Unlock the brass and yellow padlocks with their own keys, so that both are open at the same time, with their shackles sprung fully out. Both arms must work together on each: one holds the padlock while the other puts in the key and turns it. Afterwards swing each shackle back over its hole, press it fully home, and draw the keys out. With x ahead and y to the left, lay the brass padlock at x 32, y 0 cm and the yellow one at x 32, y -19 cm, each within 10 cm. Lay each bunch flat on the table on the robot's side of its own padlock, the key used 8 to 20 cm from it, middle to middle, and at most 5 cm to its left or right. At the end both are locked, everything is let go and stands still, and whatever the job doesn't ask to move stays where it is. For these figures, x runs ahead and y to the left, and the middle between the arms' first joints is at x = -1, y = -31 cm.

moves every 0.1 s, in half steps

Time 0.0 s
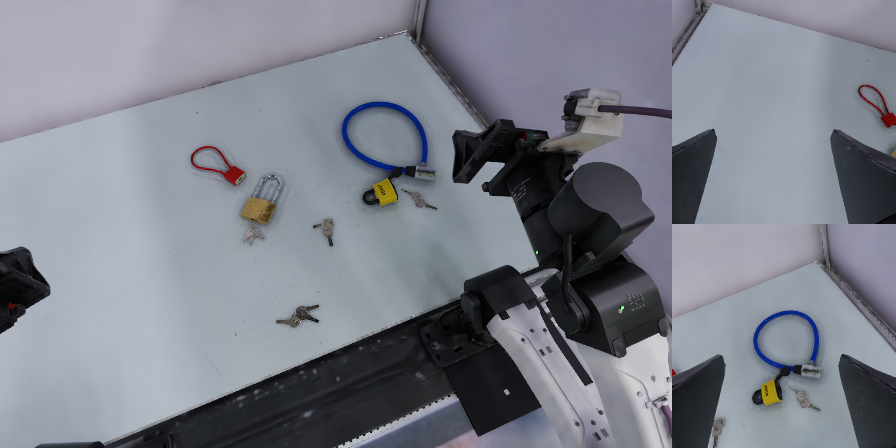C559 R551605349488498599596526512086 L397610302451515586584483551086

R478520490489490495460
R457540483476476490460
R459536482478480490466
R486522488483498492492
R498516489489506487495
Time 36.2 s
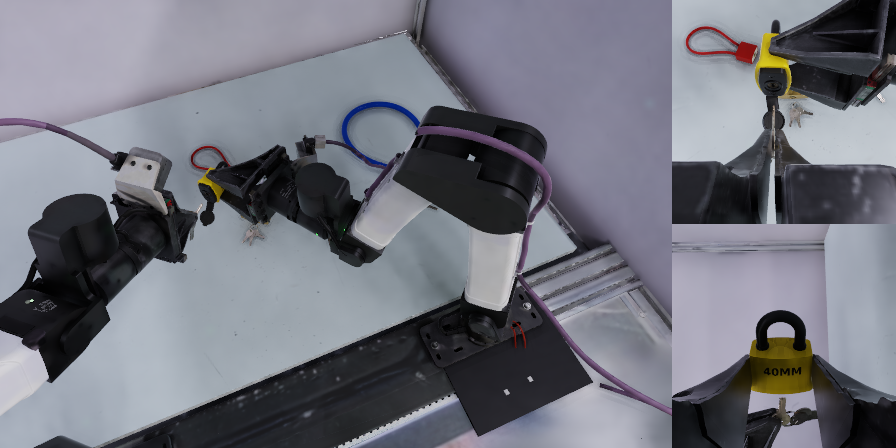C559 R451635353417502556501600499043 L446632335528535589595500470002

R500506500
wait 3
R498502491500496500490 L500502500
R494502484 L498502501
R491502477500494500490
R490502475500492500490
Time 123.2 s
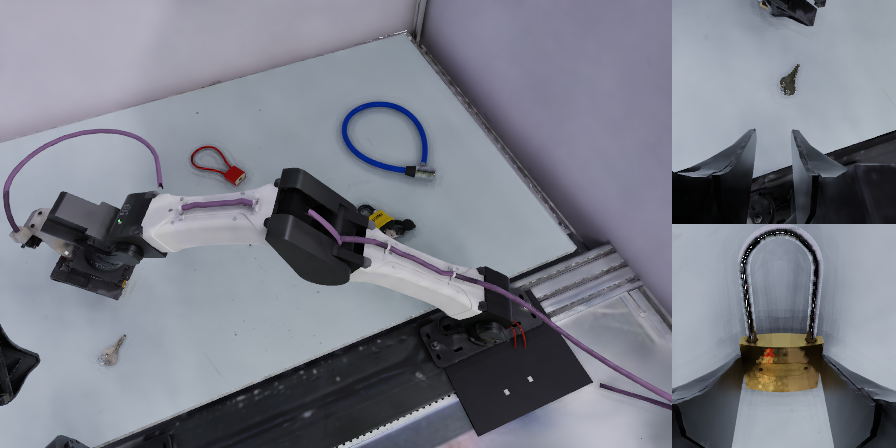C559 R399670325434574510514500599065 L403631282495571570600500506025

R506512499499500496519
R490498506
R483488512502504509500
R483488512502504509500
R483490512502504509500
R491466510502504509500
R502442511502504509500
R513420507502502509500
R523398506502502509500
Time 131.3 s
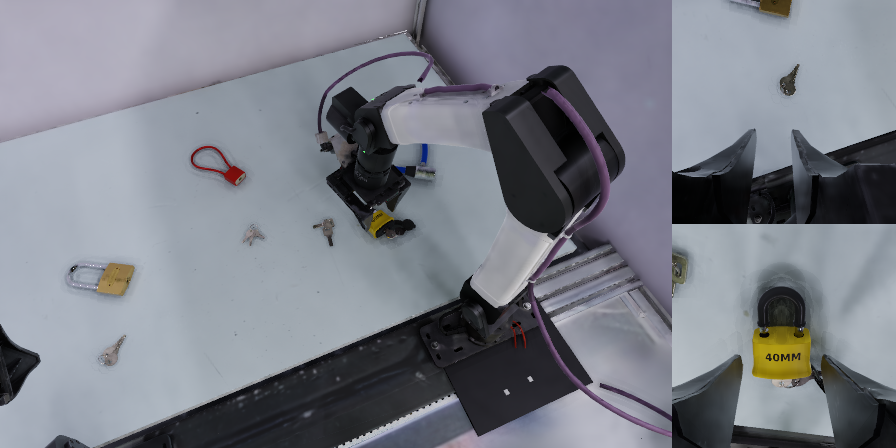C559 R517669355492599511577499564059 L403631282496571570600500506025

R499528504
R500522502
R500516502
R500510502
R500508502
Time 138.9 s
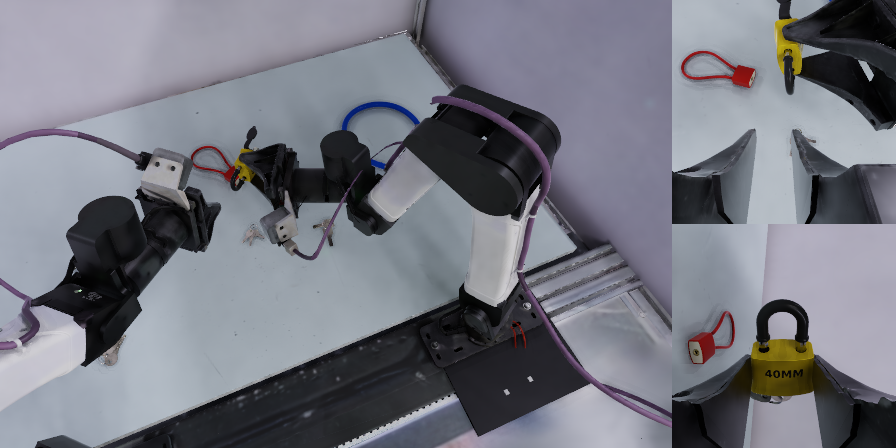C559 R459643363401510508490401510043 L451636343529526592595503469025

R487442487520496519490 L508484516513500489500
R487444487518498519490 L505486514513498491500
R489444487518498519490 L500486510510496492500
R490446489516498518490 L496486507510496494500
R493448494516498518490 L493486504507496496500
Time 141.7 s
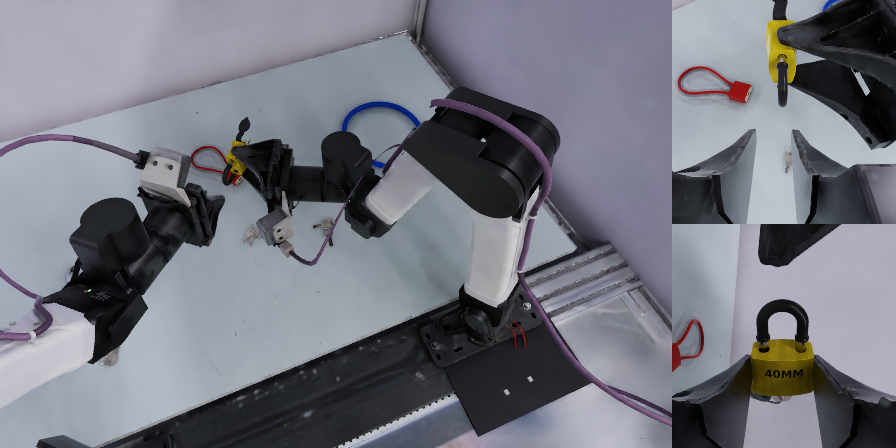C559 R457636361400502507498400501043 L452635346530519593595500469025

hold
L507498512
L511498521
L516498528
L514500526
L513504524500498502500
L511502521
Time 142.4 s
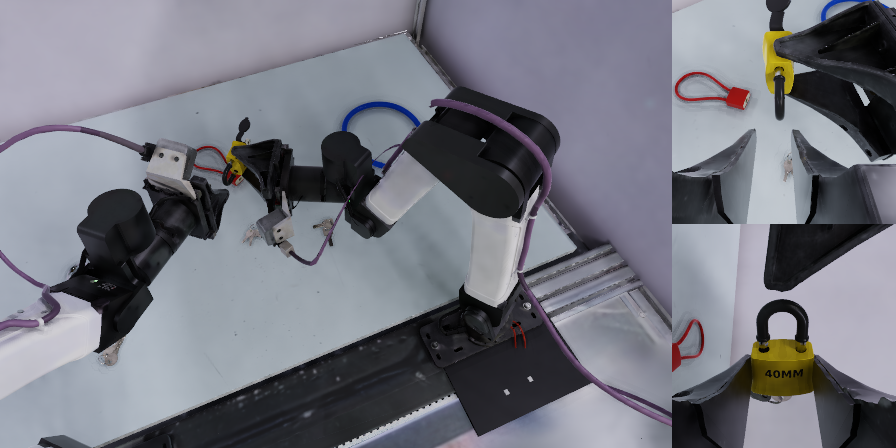C559 R457636361400502507498400501043 L453634348530519593595500469025

L512500526
L512500526
L512500528
L511500523
L508498518
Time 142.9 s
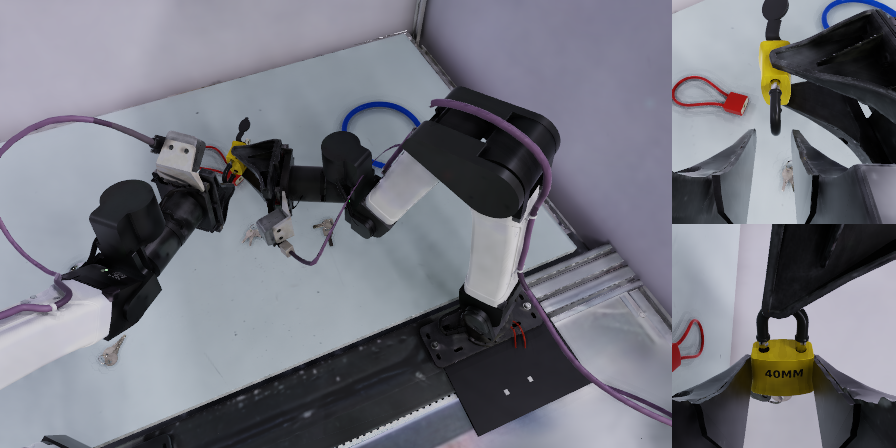C559 R457636361400502507498400501043 L455635351530520593595501469025

L507496514
L505496512
L505496512
L503498511
L503498511
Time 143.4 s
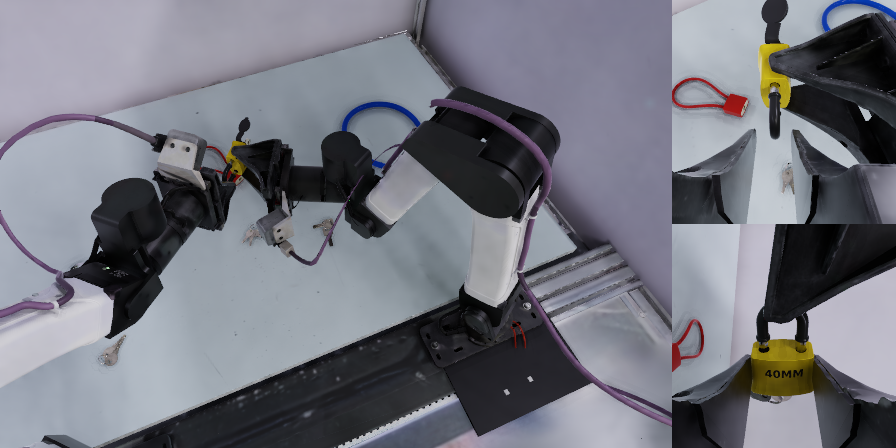C559 R457636361400502507498400501043 L455635352530520593595501470025

L504498509
L502498507
L501498502
hold
hold
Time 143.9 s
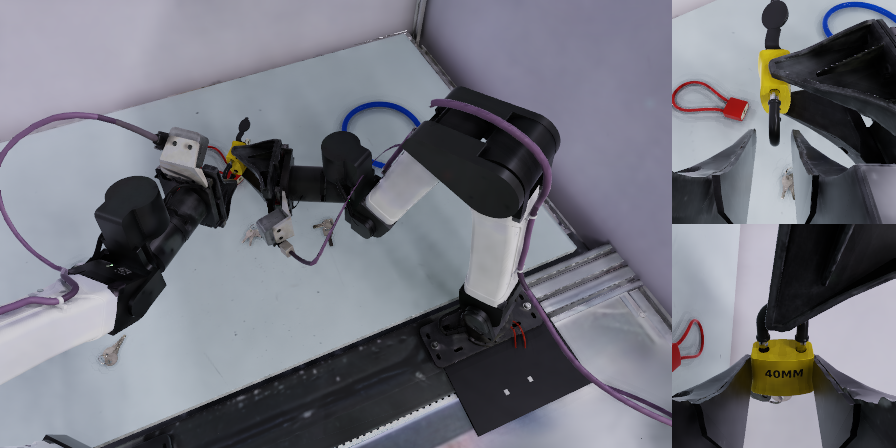C559 R457636361400502507498400501043 L456634353529519594595501470025

hold
hold
L500502500500498500475
L500502500500498500475
L500502500498498500484
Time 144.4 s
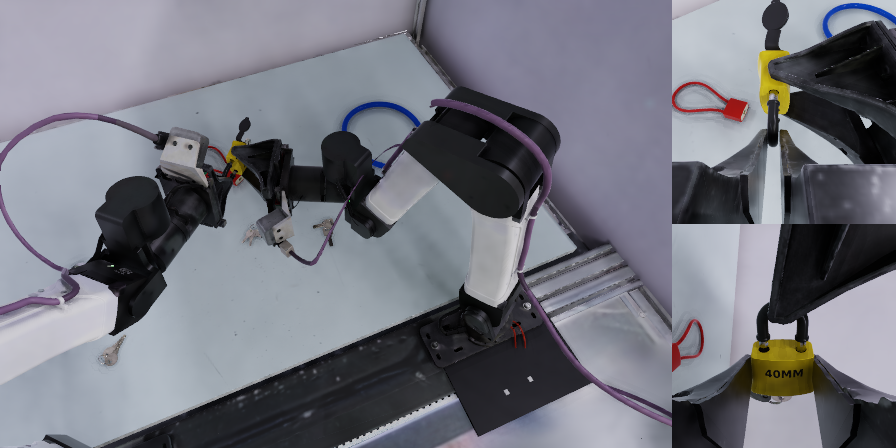C559 R457636361400502507498400501043 L456634353529519594596501470008

L498502500498500500493
L498502500498500500493
L498502500498500500493
R499500496500498500490 L501500506
R498500491500494500490 L503500515
R497500487500492500490 L507498522
R496500483500488500490 L508496525
R494500480502488500490 L506496518
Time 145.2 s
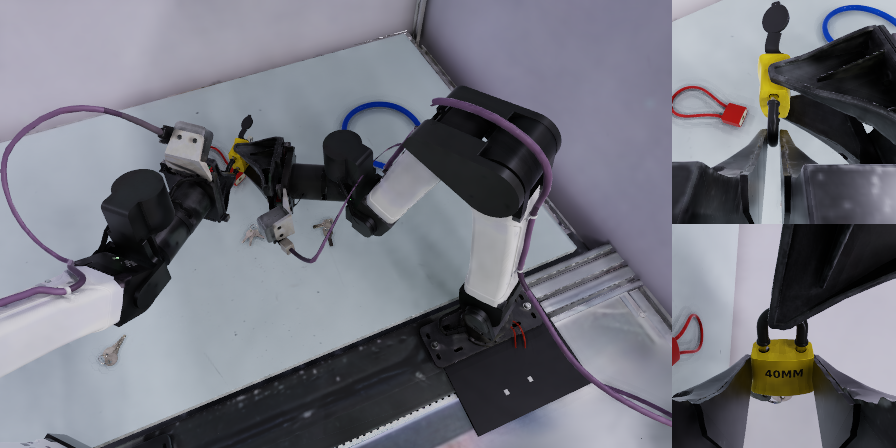C559 R458636363400502509499400502043 L457634356529519594595501470008

R489500469502482500490 L504496517
R487500460502478500490 L504494517
R486500457502478500490 L504494517
R483500451502474500490 L504492519498498489493
R481500444502470500490 L504492519494498480493
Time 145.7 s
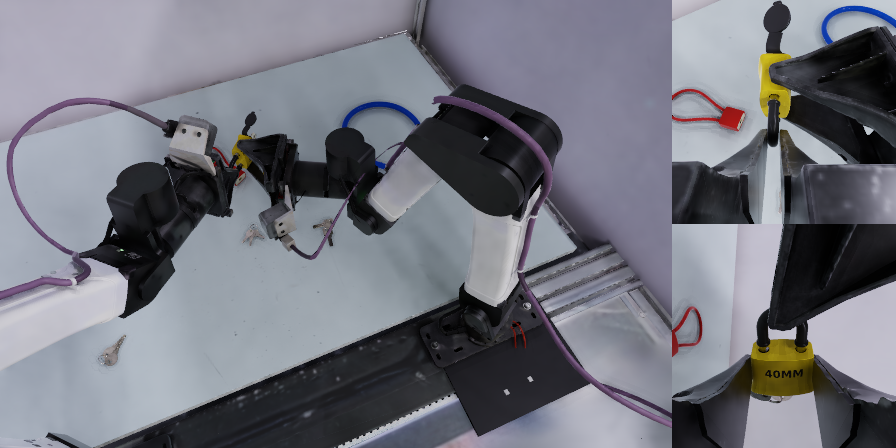C559 R459636364401502511499400502043 L458634358529520593595499470008

R479500441502470500490 L506492518496500481493
R480500440502468500490 L504492515497500485493
R480498440502470500490 L502490511504500501493
R480496440503470503490 L499486512507500514493
R480496440503470503490 L502486511509502521493
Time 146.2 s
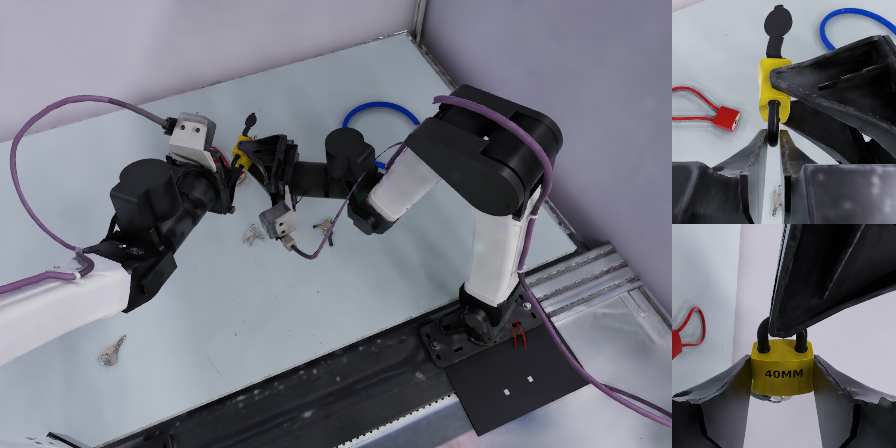C559 R459636364401502511498400503043 L459635359529521593596496471008

R480496440503470503490 L499486512512500528493
R478494439503470503490 L495486511511500523493
R478496439504468501490 L495488511511500521493
R478498437502468500490 L493490511506500508493
R478500437502468500490 L493490511503500497493
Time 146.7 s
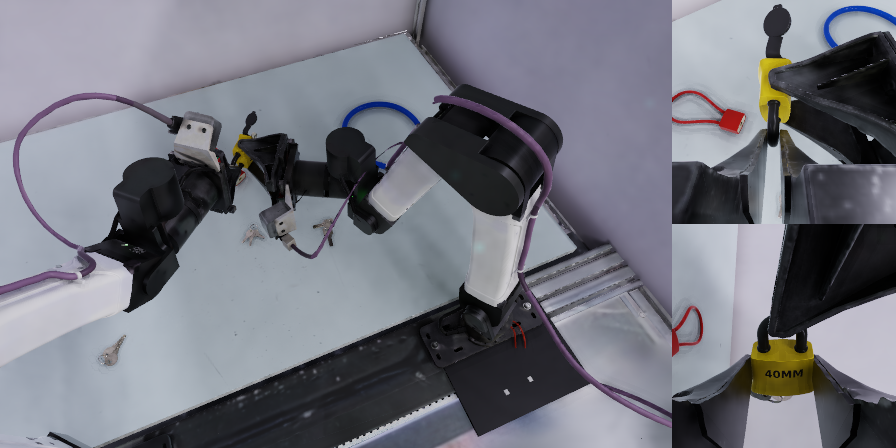C559 R459636365401502511499400502043 L459634359528521594596501471008

R478500437502468500490 L493490511
R478500437502468500490 L500490508
R478500437502468500490 L500490508
R478500437502468500490 L500490508
R478500437502468500490 L500490508
R478500437502468500490 L500490508
R478500437502468500490 L500490508
R478500437502468500490 L500490508
R480500448502474500490 L497494497
R481500458502482500490 L495496488
R483500467502488500490 L490500475
R485500478502494500490 L487502462
R487500478502494500490 L487502462
R491500486 L491502471
R497498495 L496502483502504500515
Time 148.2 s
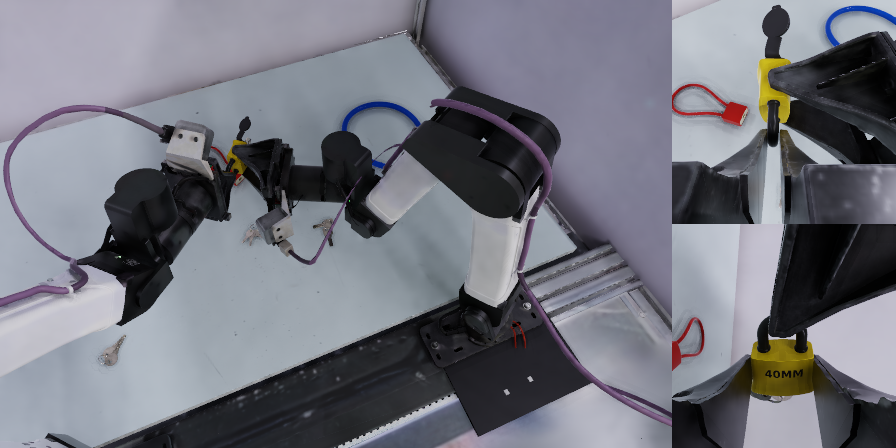C559 R457636361400502508498400502043 L457634356527520594596500472008

L497502485502504500515
L497502485500504500514
L497502485
L499500487
L499498494
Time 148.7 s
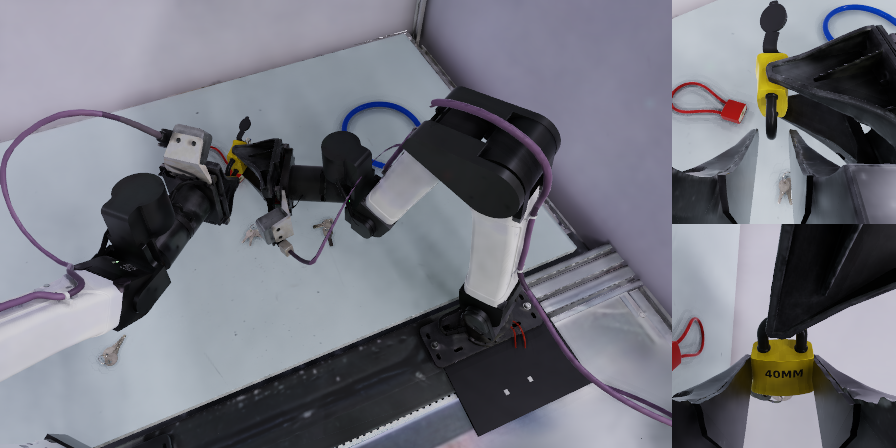C559 R457636361400502508498400502043 L457634354528519594596500471022

hold
L486496474495500503500
L471490448490500506500
L460484427486500507500
L456482419479500509500
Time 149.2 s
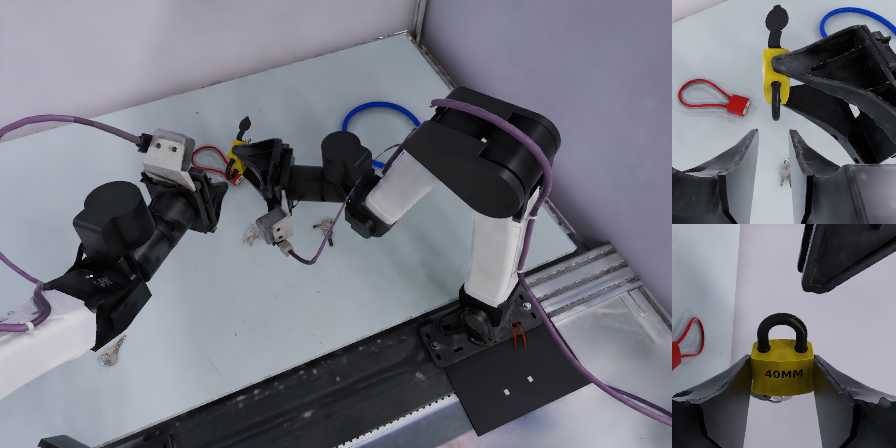C559 R457636361400502508498400502043 L453628347529518594596499471022

L456498419469500511500
L455518415459502515500
L465532432459502515500
R498500500456500504490 L479532458469502511500
R498500500412500508490 L494526482477502509500
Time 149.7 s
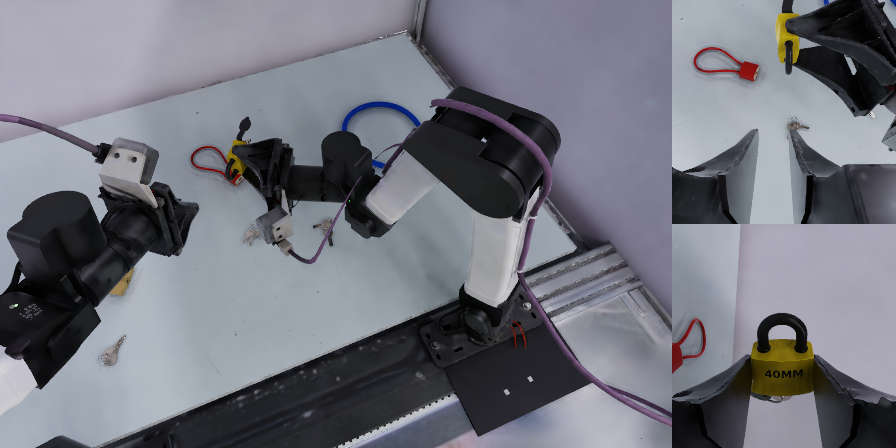C559 R457636361400501508499400508043 L447625335528530591596499471022

R500500500370500510490 L499524494484502506500
R500500500347500511490 L500512500490502506500
R500508500335498510490 L499504504493500504500
R504520501326498505490 L499502504495500505500
R505530503320498504490 L499502504
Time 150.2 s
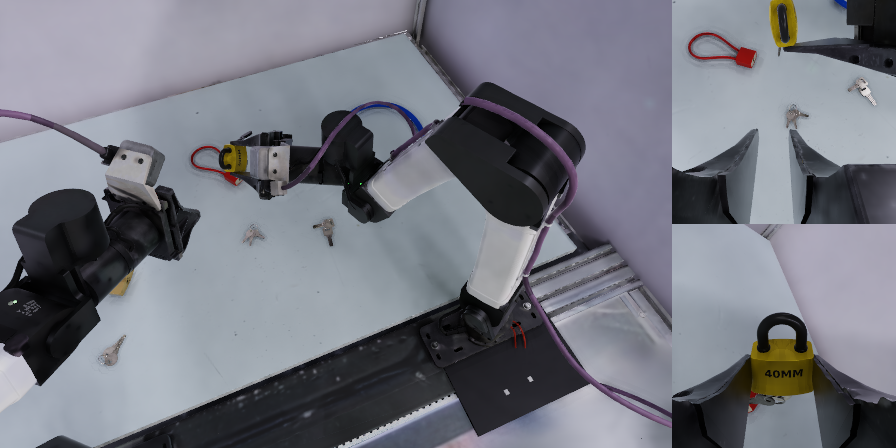C559 R456632361400497507507437577043 L447627334529535589595499470022

R506530499318498503490 L499502504
R505524495320498506490
R503522495320498506490
R503528497318496503490
R502534499314496503490
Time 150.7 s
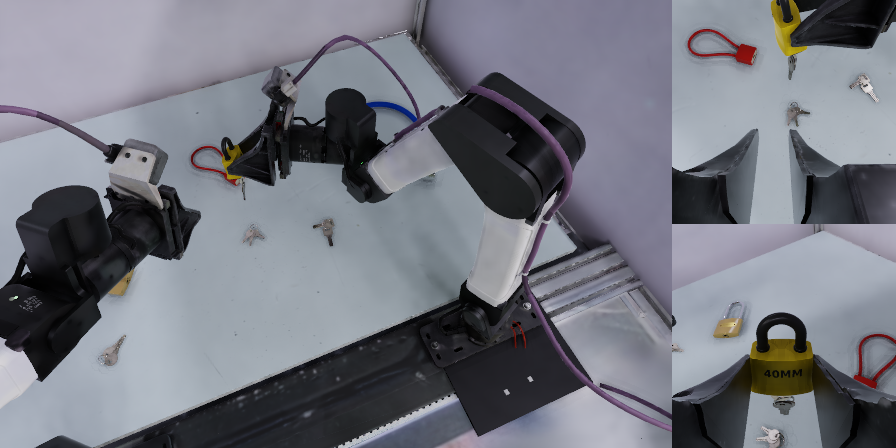C559 R457631361400496507506528596043 L447628334528536589595500469022

R502536499314496503490
R502530499314498503490
R502520500318498505490
R501510504321500508490
R493506494368514511490
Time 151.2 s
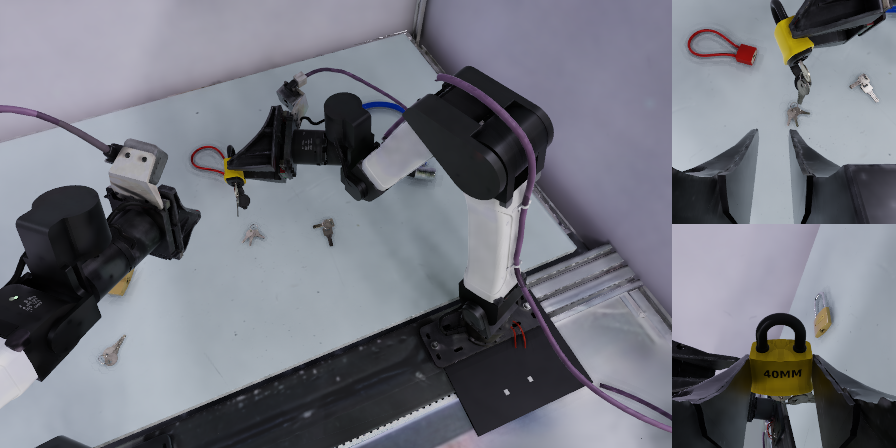C559 R457635359400501507503596528043 L447628334528536589595500469022

R486504482413528510490
R482506473451540507490
R480512464470546503490
R491500487483540502490
R499492506491544504490
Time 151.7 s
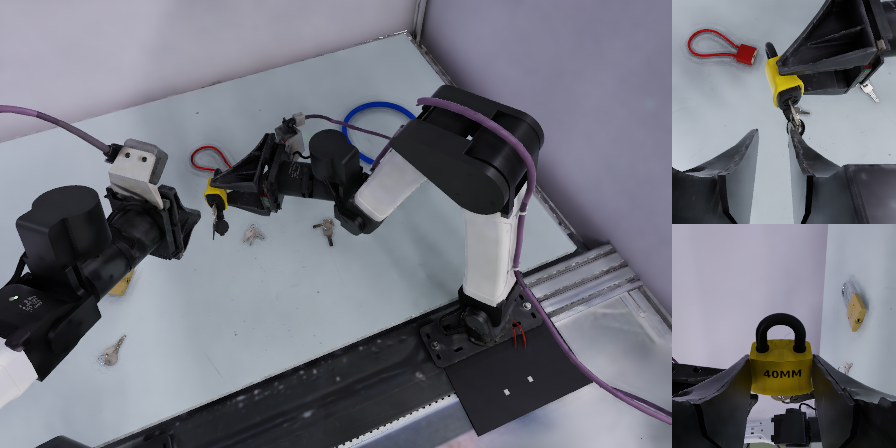C559 R451636350402502520503600503043 L447628334528536589595500469022

R503492513493544504490
R506502508491544502490
R506506501492532500490
R509504504492528500490
R512502511493528502490
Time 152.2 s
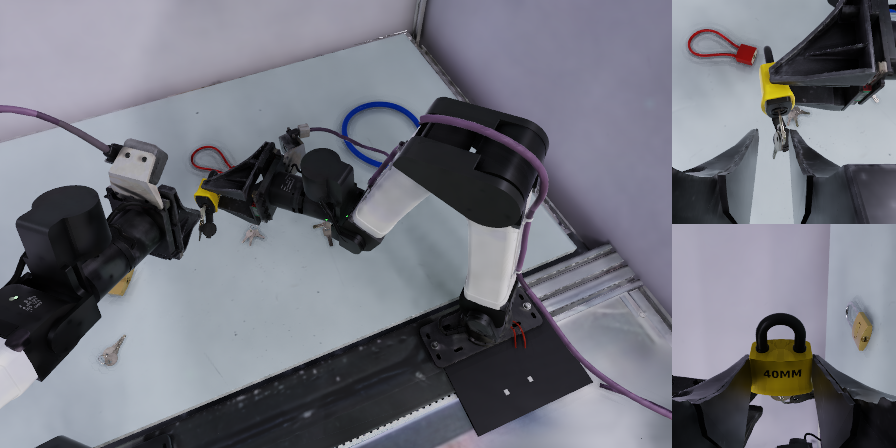C559 R449635348407501536502600502043 L447628334528536589595500470022

R513506507493530502490
R509508498494528501490
R507506496494526501490
R511504505494524501490
R516502512493520502490
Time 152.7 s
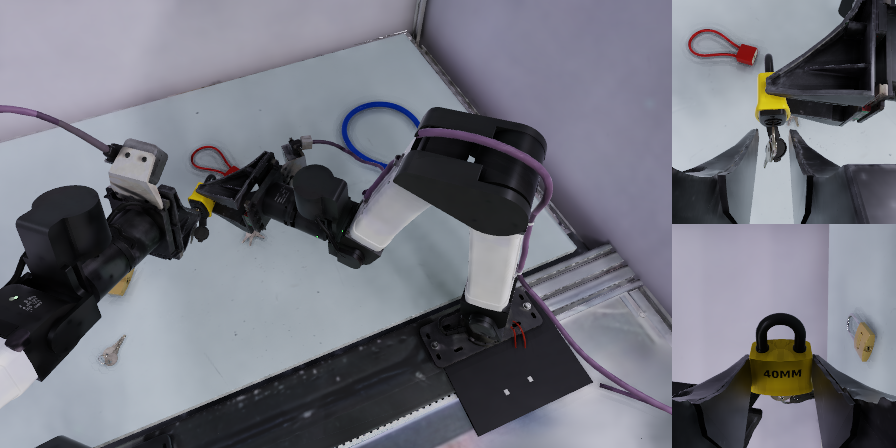C559 R448634346411501545502600502043 L447628334528536589595500470022

R519506517494516501490
R517510514494512501490
R516510510494508501490
R515508508494506501490
R513506505494504501490
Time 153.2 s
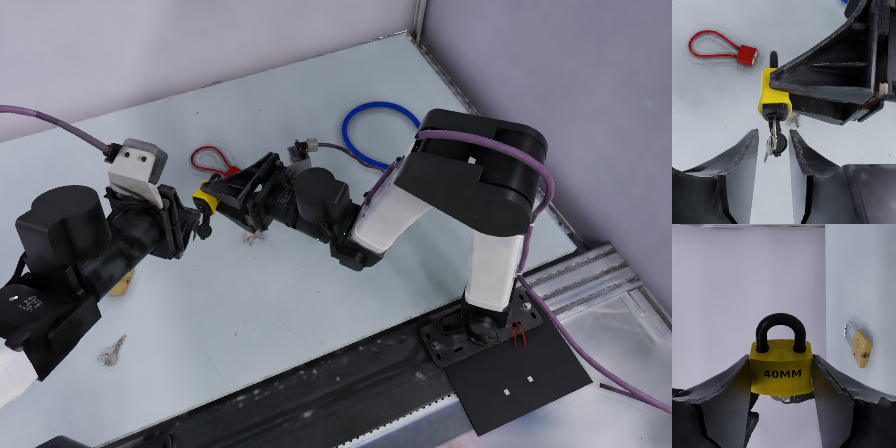C559 R450636347413502549503600500043 L447628334528536589595500470022

R507500504
R503496503
hold
hold
hold
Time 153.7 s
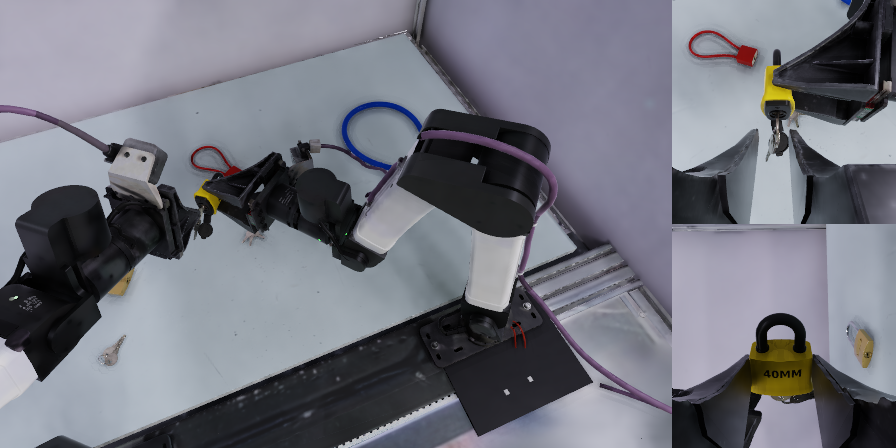C559 R450635347413502550501600499043 L447628334528536589595500470022

hold
L504506507498500500493
L507512512498498500493
L510516517498498500495
L508518516
L507518514497498497500
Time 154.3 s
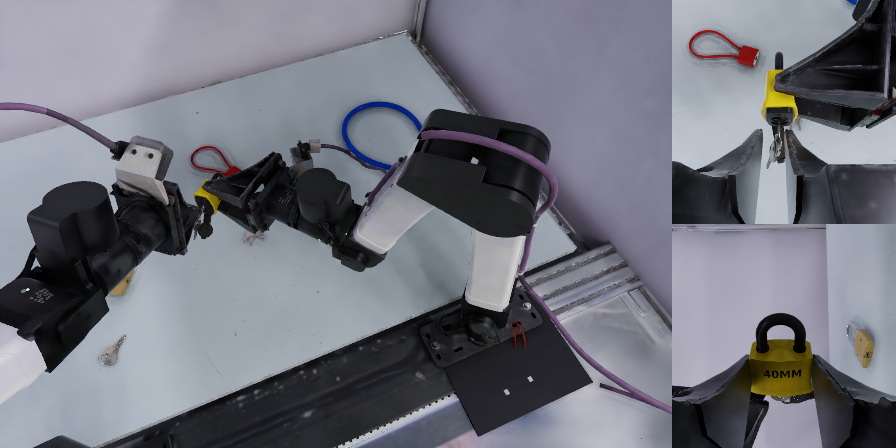C559 R450635347413502550501600499043 L447629336527537589596501471015

L507516512
L507518512
L506518510
L504514507
L503512503
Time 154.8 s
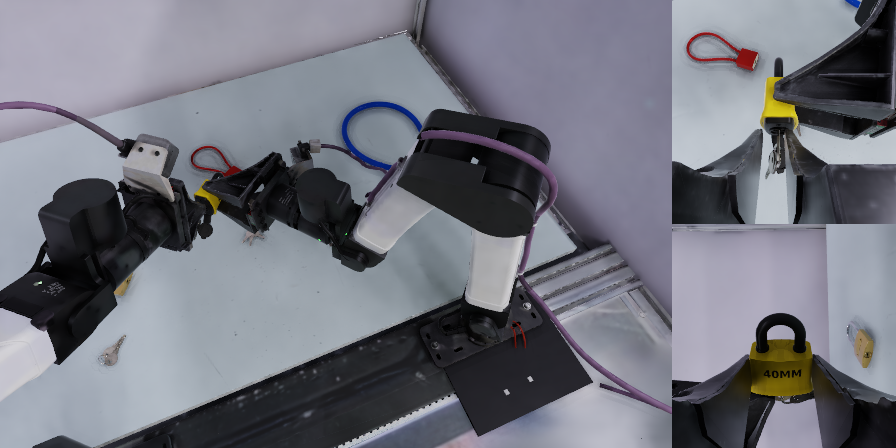C559 R450635347413502550501600499043 L448631339527536589596500471015

L502512499
L502514499
L503516497
L501516496
L501514496
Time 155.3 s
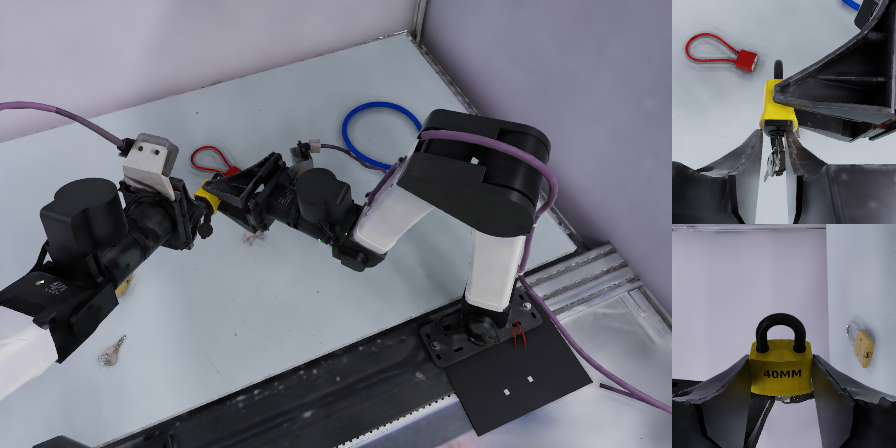C559 R450635347413502550501600499043 L448631339527536589596499471015

L501512496
L501512496
L499510496
L499510496
L499508496
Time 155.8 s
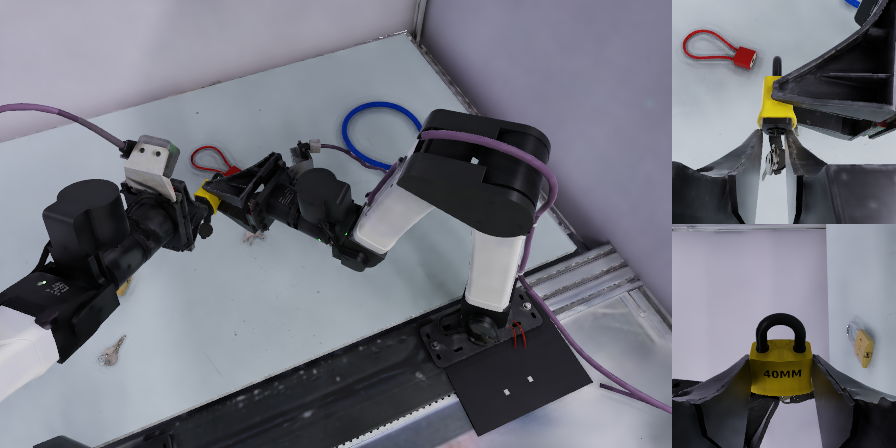C559 R450635347413502550501600499043 L448632339527537589596499471015

L499504498
hold
hold
hold
L500498500500500502485
L500500500500500502485
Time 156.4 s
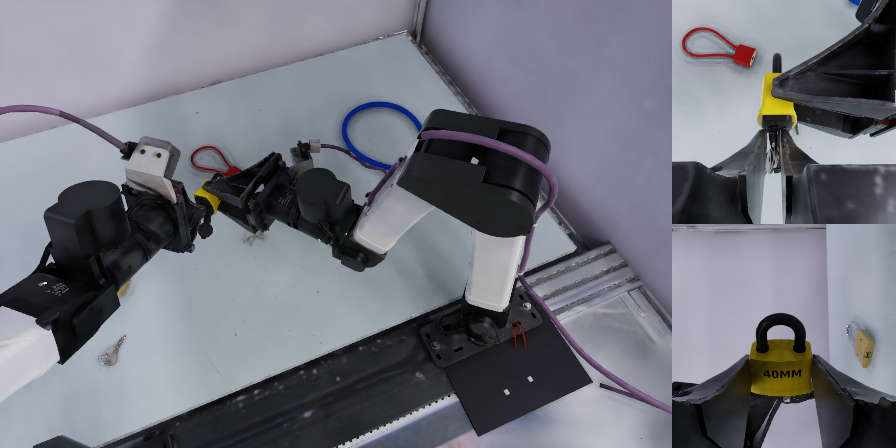C559 R450635347413502550501600499043 L448632338527537589596499471005

L500500500500500502492
hold
L496498501
hold
L496500493
L494500484
L490500473
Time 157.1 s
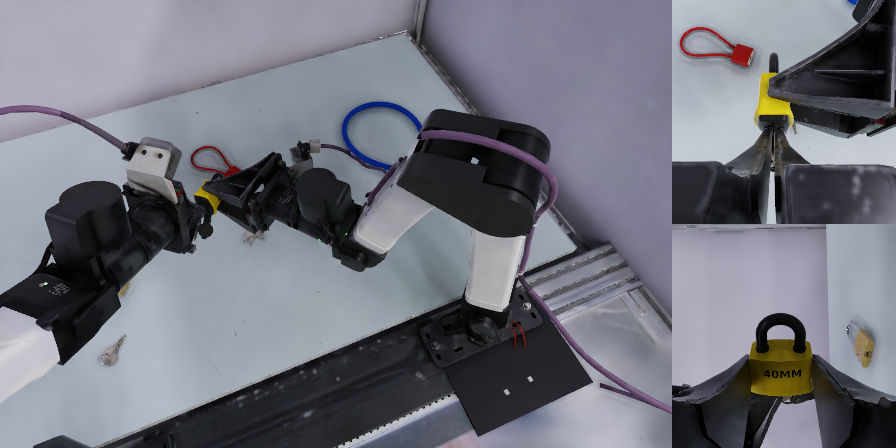C559 R450635347413502549501600499043 L449632338528537589596498471001

L486500464
L485500459
L486500464
L487502468
L492506475
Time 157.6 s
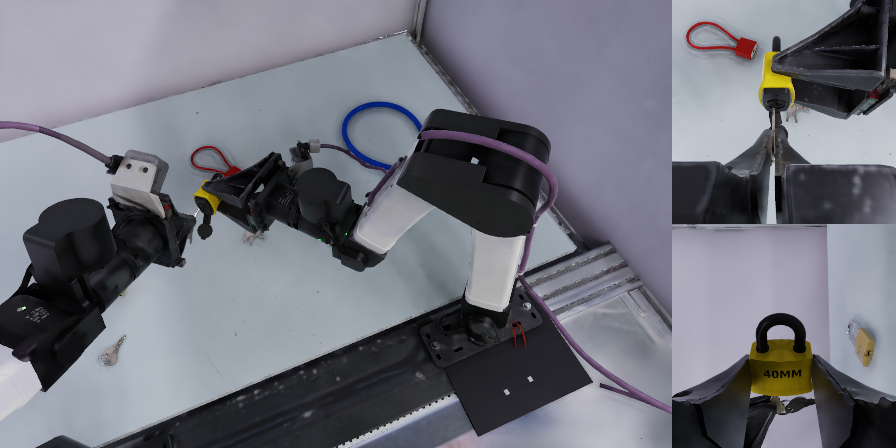C559 R450635347413502549501600499043 L446631332527536589596499472002

L493510476
L493510476
L492510473
L493508476
L496508483
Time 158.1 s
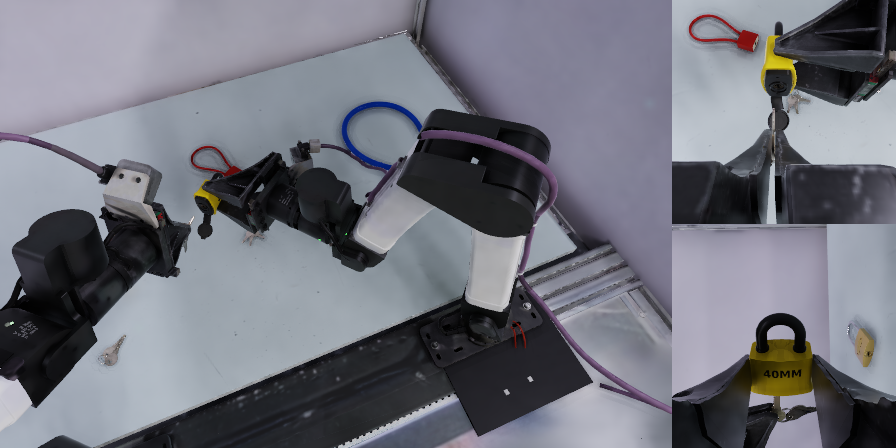C559 R450635347413502549501600499043 L445631329526536589596499472002

L498510489
L500510492
L500510492
L499508494
L499506494
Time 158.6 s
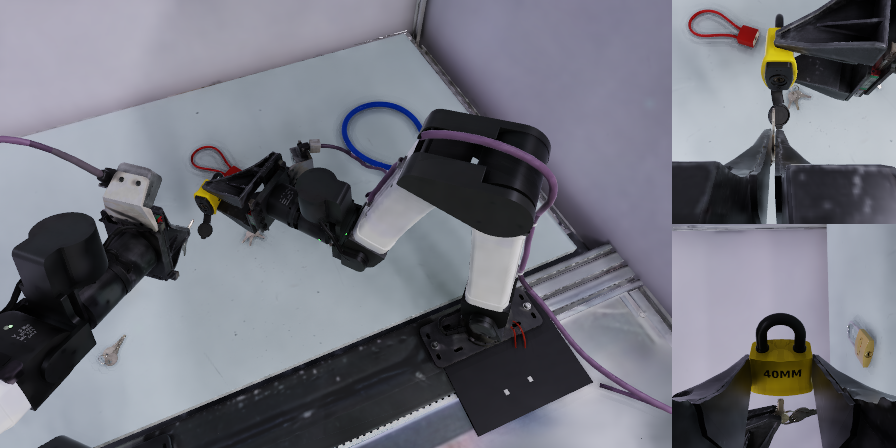C559 R450635347413502550501600499043 L445632328526537589596499472002

L501502496
hold
hold
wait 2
L500518484487506495499
L495538468472510489499
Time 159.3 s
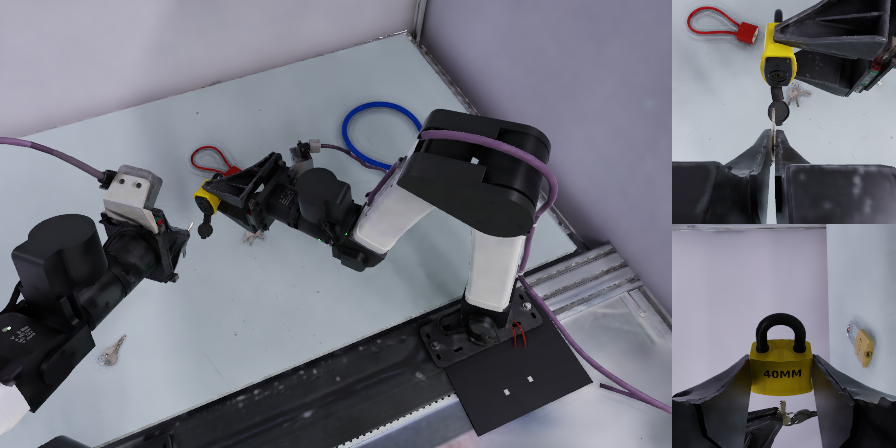C559 R450635347413502550501600499043 L445633327527539588596499471002

L493552453459514482499
L492558447452516476499
L500558442450516469499
L507552438449516463499
R492508498508498485490 L511550439451516457499
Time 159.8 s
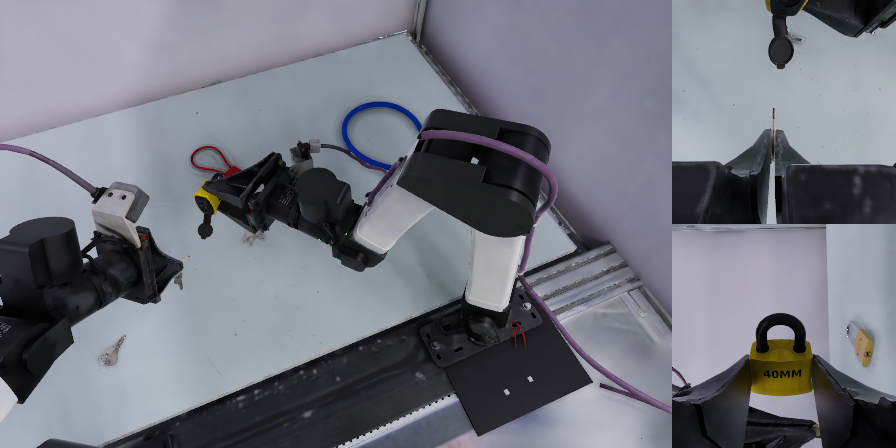C559 R450635347413502550501600499043 L441642320536555576593483468002

R486516497515496471490 L513550439451514455499
R481520495521492458490 L515550440453512449499
R475510492525488455490 L515550436455510448499
R474508490528484453490 L515548436458508445499
R475518486527482449490 L516542440461506441499
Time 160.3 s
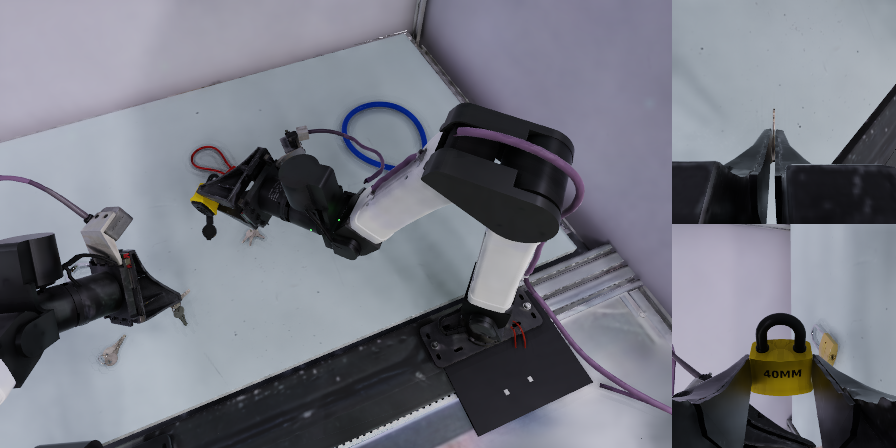C559 R448638348414515549522597508043 L439652311551561560585454474002

R478530482526480444490 L520538451467506443499
R478534478524478444490 L522536462472506444499
R479530476523474446490 L525536481483506453499
R481526477525472446490 L524536504491504461499
R481524477525470448490 L522532528500504473499
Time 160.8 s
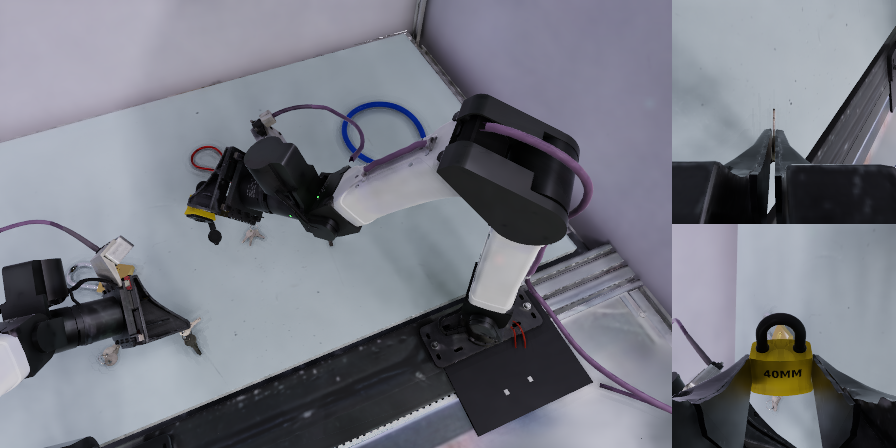C559 R444643347417536543550583526043 L440664304567556548569429487002

R483528477523468448490 L520530544505502481499
R483536475521466445490 L520526554507500487499
R483548475520466443490 L521522557509500490499
R485558476518464443490 L516508543508500492499
R490562473518464443490 L509496531506498493499
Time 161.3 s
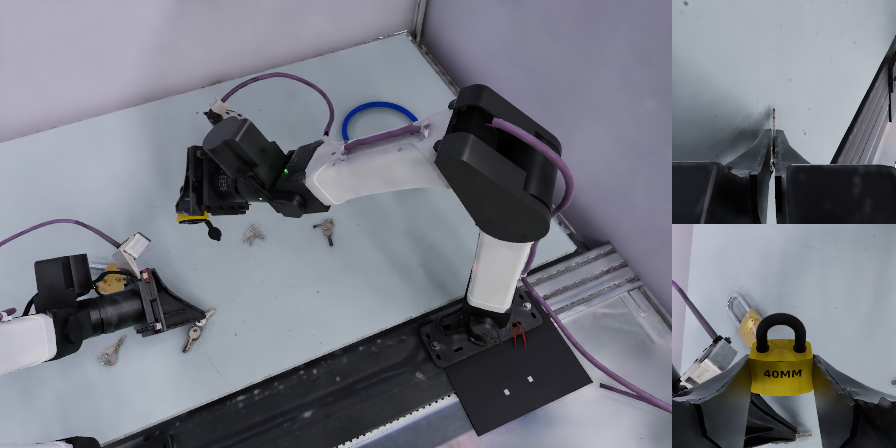C559 R439644346423552537563563545043 L443671310570552548565426486002

R492560473516462442490 L501492521505498495514
R493554476517460445490 L501492513501498496513
R492550475515458446490 L491472504499498496511
R494550474515458446490 L481450495
R498550475513458448490 L474424490
